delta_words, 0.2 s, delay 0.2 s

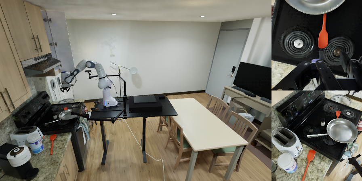R -1092 834 1815, -17 99 2, -84 -13 -53, 36. Camera 1212, 0 40 92, 100 0 0

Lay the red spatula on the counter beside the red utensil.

R left 26 down 67 near 7 tipnear 15 ccw 3 tipright 5 close 1
